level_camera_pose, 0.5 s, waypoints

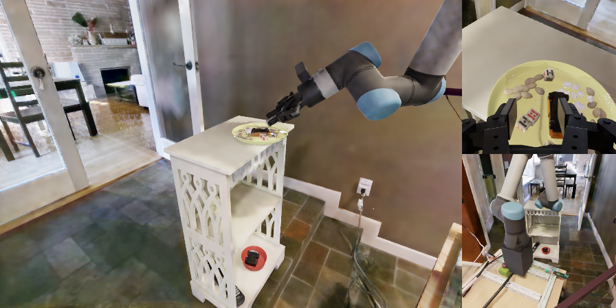R 121 197 683, -77 59 24, 16 -18 97, 40. Camera 278, -2 42 91, 100 4 0
R530549421423559524516482597040

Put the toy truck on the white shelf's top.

R535555429409537520521500598040
